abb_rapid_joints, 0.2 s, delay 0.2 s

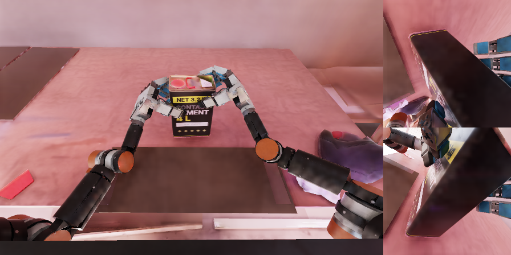R joints 147 -96 16 42 -78 -41 -1, 667 -47 229, 2 83 -55, -98 12 15, 84, tips -98 -47 145, -135 -162 144, -98 -167 142, -64 -171 138. L joints -107 -105 -78 68 -10 18 153, 667 44 187, 12 -80 -59, 97 22 -10, 82, tips -101 39 146, -124 155 144, -90 161 142, -54 162 136. Torso joints 495. Base. Head 0 47. Camera 128 1 642, 68 -1 -73, -1 -100 1
T_ROB_R: MoveAbsJ [146.6,-96.4,16.4,41.9,-78.0,-41.1,-0.8], vmax, fine, tool0;
T_ROB_R: g_MoveTo 83.9;
T_ROB_R: Set_thumb [-97.9,-47.3,145.5];
T_ROB_R: Set_index [-135.1,-162.4,143.8];
T_ROB_R: Set_middle [-98.5,-166.7,142.1];
T_ROB_R: Set_ring [-63.6,-171.4,138.3];
T_ROB_L: MoveAbsJ [-107.2,-104.8,-77.6,68.0,-9.7,17.7,152.7], vmax, fine, tool0;
T_ROB_L: g_MoveTo 82.5;
T_ROB_L: Set_thumb [-100.9,39.3,146.3];
T_ROB_L: Set_index [-124.3,154.9,144.0];
T_ROB_L: Set_middle [-89.9,160.6,142.0];
T_ROB_L: Set_ring [-54.2,161.7,135.7];
Set_torso [494.6];
Set_base [0.0,0.0,0.0];
Set_head [0.0,47.0];

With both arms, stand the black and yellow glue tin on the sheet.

T_ROB_R: MoveAbsJ [144.9,-95.8,17.4,45.2,-77.5,-41.8,-4.3], vmax, fine, tool0;
T_ROB_R: g_MoveTo 33.8;
T_ROB_R: Set_thumb [-98.1,-47.5,145.4];
T_ROB_R: Set_index [-135.4,-162.7,143.8];
T_ROB_R: Set_middle [-98.7,-167.1,142.1];
T_ROB_R: Set_ring [-63.6,-171.3,138.3];
T_ROB_L: MoveAbsJ [-105.1,-104.8,-77.1,71.0,-10.1,16.6,153.4], vmax, fine, tool0;
T_ROB_L: g_MoveTo 33.7;
T_ROB_L: Set_thumb [-101.2,39.8,146.4];
T_ROB_L: Set_index [-124.0,154.4,144.0];
T_ROB_L: Set_middle [-89.7,160.3,142.0];
T_ROB_L: Set_ring [-54.4,162.1,135.8];
Set_head [0.0,46.8];
